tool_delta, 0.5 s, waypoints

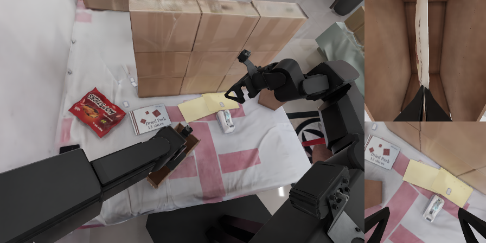R 272 439 362, -34 88 32, 70 0 72, 99. L 31 551 123, -2 100 -1, 74 1 -68, 2. Base. Camera 711, 15 89 43, 99 -17 0

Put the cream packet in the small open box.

R500500500500500500500 L505502515499502499498 B500500500
